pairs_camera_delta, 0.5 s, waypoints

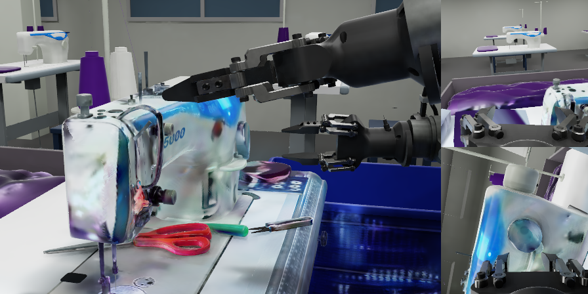R 113 -6 909, -99 1 10, 6 87 49, 48. L -21 -48 453, -90 15 42, 39 -19 90, 89. Camera 327, 0 -97 -23

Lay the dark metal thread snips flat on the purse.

R: position x=+11 y=+20 z=-9 rotation rx=+31.7 ry=-14.6 rz=-14.9 grip=-8
